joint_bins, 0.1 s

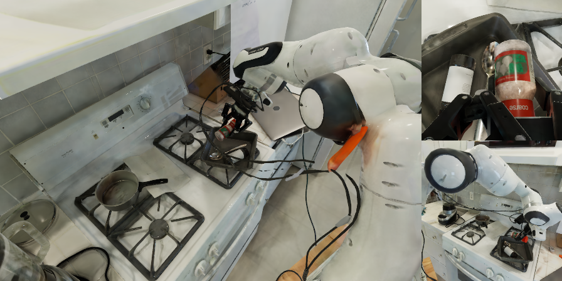R joints -14 26 -7 -100 38 112 43, 623 -98 144, 7 54 -84, 98 10 15, 46. Camera 75 339 786, 59 -38 -71, -55 -83 -1

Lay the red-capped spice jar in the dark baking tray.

127 132 129 128 130 130 126 17
